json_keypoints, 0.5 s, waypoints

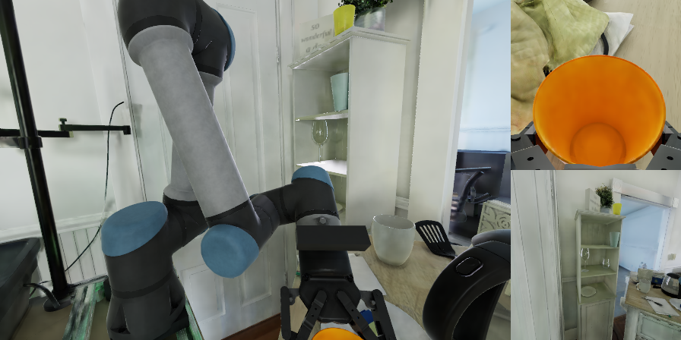R 181 -344 146, -46 -61 -64, -80 60 1, 68. Camera 7 -458 434, 51 84 -18, 85 -53 -4
{"arm": {"points": [236.7, -271.4, 223.8, 216.2, -370.8, 146.3, 146.2, -318.1, 146.7]}}

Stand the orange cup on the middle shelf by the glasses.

{"arm": {"points": [245.0, -236.0, 285.7, 215.7, -326.0, 208.1, 175.4, -300.4, 208.4]}}
